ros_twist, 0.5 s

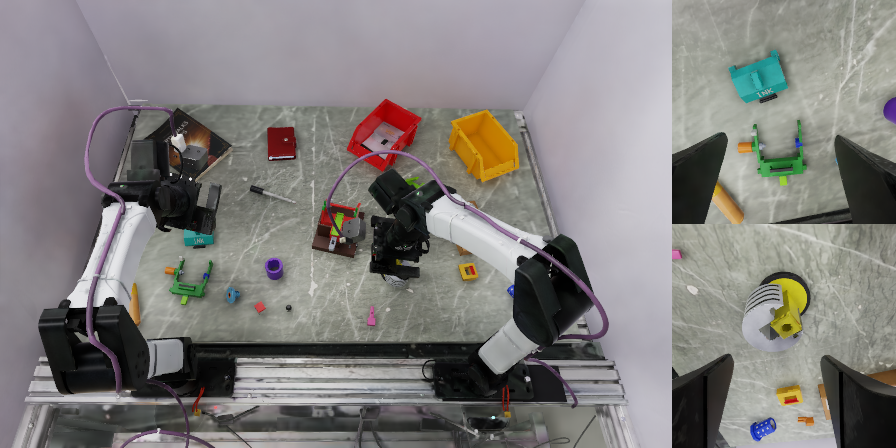R 236 -143 89, 7 16 -98, 100 -5 6, 74. L 295 303 150, 55 -14 -83, -25 -97 0, 90. Camera -200 28 953, 52 -3 -85, 0 -100 3

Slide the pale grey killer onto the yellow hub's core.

right_twist: {linear: {x: 0.000, y: 0.003, z: -0.001}, angular: {x: -0.06, y: 0.02, z: 0.68}}
right_gripper: {position: 0.074}
left_twist: {linear: {x: 0.000, y: 0.000, z: 0.000}, angular: {x: 0.00, y: 0.00, z: 0.00}}
left_gripper: {position: 0.090}
